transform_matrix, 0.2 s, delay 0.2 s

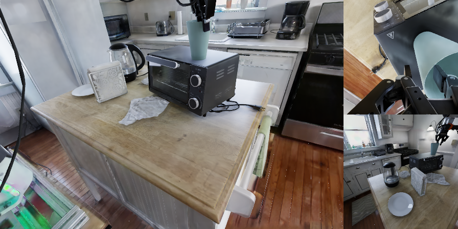R 614 -341 323, 21 -2 -98, 64 76 12, 37. Camera 30 -583 391, 69 47 -55, 52 -85 -8
matrix: -0.735 0.643 0.214 0.614 0.654 0.756 -0.023 -0.341 -0.177 0.123 -0.976 0.323; gripper: 0.037

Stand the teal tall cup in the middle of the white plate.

matrix: -0.735 0.634 0.240 0.618 0.647 0.762 -0.030 -0.342 -0.202 0.133 -0.970 0.318
